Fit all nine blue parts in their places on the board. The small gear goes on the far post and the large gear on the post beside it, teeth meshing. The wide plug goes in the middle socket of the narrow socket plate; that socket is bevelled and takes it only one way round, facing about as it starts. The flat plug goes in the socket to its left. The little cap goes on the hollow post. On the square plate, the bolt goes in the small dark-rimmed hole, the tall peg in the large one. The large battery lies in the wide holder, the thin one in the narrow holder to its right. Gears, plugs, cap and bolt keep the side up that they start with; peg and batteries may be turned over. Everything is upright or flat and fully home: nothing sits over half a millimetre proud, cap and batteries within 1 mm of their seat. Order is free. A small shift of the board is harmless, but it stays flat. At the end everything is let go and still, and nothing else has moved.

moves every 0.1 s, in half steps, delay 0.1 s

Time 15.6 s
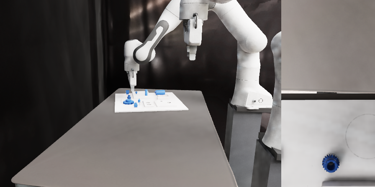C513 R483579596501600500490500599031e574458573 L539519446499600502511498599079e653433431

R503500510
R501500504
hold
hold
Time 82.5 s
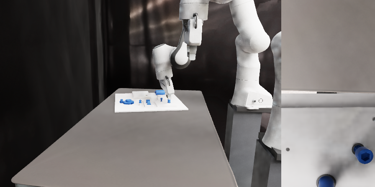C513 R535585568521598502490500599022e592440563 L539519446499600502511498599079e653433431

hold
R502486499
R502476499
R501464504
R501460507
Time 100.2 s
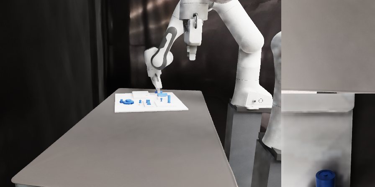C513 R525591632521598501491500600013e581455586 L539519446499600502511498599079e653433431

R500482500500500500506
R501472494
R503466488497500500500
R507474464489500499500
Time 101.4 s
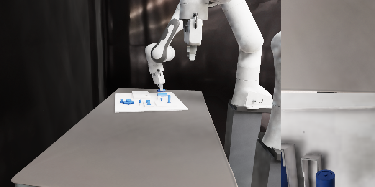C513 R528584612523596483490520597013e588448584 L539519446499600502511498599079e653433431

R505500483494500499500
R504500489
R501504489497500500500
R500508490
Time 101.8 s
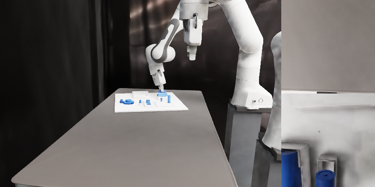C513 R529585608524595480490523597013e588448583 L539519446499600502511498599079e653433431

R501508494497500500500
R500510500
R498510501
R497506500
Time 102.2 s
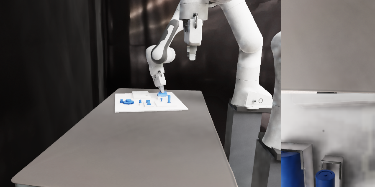C513 R530586607524595478490525596013e587448584 L539519446499600502511498599079e653433431

R497504500
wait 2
R498502501
R497504502
R498506501
R498508501
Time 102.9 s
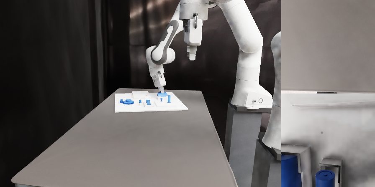C513 R529587607524595478490525596013e587449584 L539519446499600502511498599079e653433431

R500506500
R497506500
R497506500
R498506501
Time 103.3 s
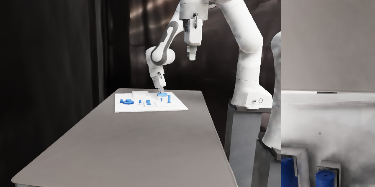C513 R529589607524595478490525596013e586450584 L539519446499600502511498599079e653433431

hold
hold
hold
hold
R500500500500500500514
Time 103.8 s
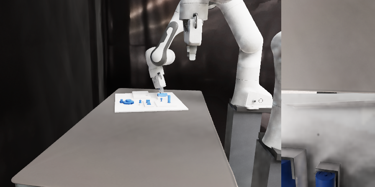C513 R529589607524595478490525596013e586450585 L539519446499600502511498599079e653433431

R500500500500500500506
hold
R500500500500500500495
R500500500500500500505
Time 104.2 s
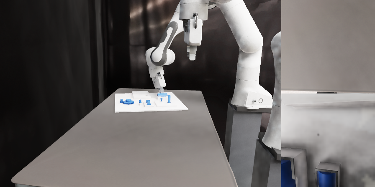C513 R529589607524595478490525596015e586450585 L539519446499600502511498599079e653433431

hold
hold
R498488501
R495478504503500500500
R491464505
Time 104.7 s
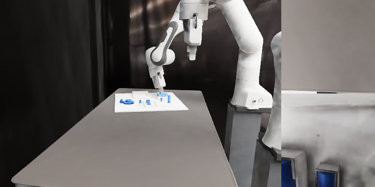C513 R529588608524595478490524596018e586449584 L539519446499600502511498599079e653433431

R491458505506500498500
R488446497507500497500
R483436488509500495500
R476414473512498496500
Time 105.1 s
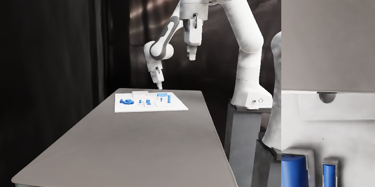C513 R526579608524595482490521597018e590445581 L539519446499600502511498599079e653433431

R472404468516498495500
R470398462518500493500
R470402462519500492500
R472418468518500493500
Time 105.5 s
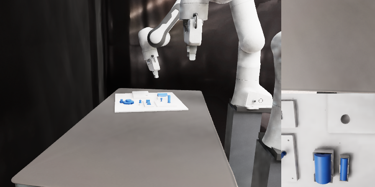C513 R519558600527596493490510599018e597438573 L539519446499600502511498599079e653433431

R478432472513500494500
R487450480509500495500
R489460486509500495500
R497480493506500498500
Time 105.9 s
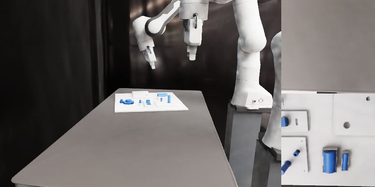C513 R514545594530595501490502599018e600436569 L539519446499600502511498599079e653433431

R500494497
R502502503
hold
hold
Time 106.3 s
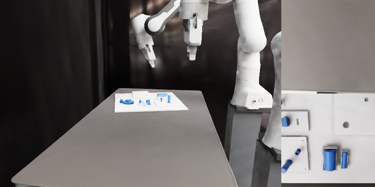C513 R514543594531595502490501599018e600436568 L539519446499600502511498599079e653433431

hold
hold
hold
hold
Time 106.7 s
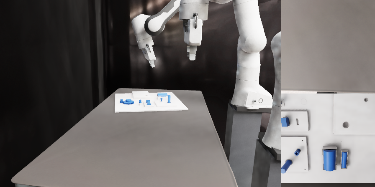C513 R514543594531595503490501599018e600436568 L539519446499600502511498599079e653433431

hold
hold
hold
hold
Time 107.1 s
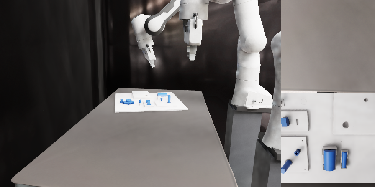C513 R514543594531595503490501599018e600436568 L539519446499600502511498599079e653433431

hold
hold
hold
hold
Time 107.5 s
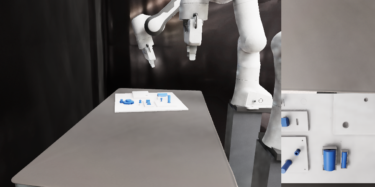C513 R514543594531595503490500599018e600436568 L539519446499600502511498599079e653433431

done
